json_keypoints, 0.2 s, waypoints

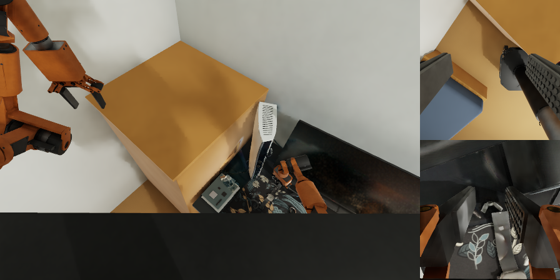R 453 -367 25, 20 -28 -94, -82 -58 0, 32. L 459 361 600, -1 -1 -100, -1 -100 1, 73. Base. Camera 56 -1 1039, 54 1 -84, 1 -100 -1
{"right": {"points": [428.6, -333.4, 137.8, 474.1, -351.3, 25.1, 431.3, -381.7, 24.9]}, "left": {"points": [460.2, 362.5, 719.8, 458.8, 315.1, 600.2, 459.2, 407.7, 599.4]}, "base": [0.0, 0.0, 0.000]}

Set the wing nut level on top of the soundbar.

{"right": {"points": [428.6, -333.4, 136.1, 474.5, -351.8, 23.7, 431.8, -382.0, 23.4]}, "left": {"points": [460.1, 363.2, 719.9, 458.8, 316.0, 600.3, 459.3, 408.6, 599.6]}, "base": [-0.1, 0.0, 0.001]}
